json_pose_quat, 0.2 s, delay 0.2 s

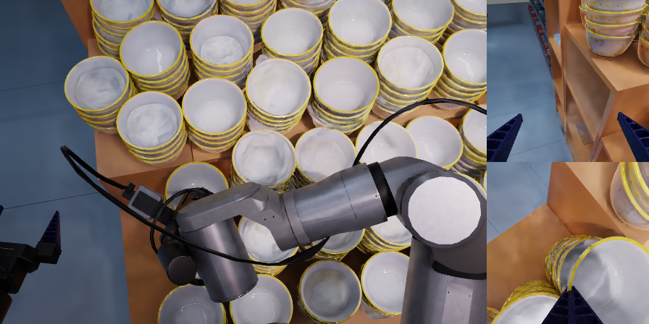R 384 39 218, 47 27 -84, 75 -63 21, 3. L 432 308 236, 91 -28 -30, -29 -96 2, 103. Camera 131 -30 1023, 38 -7 -92, -19 -98 0
{"right": {"position": [0.384, 0.039, 0.218], "rotation": [0.016, -0.857, -0.432, -0.280], "gripper": 0.003}, "left": {"position": [0.432, 0.308, 0.236], "rotation": [0.093, 0.799, -0.113, 0.584], "gripper": 0.103}}

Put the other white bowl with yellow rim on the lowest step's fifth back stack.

{"right": {"position": [0.378, 0.038, 0.249], "rotation": [0.017, -0.854, -0.433, -0.286], "gripper": 0.000}}
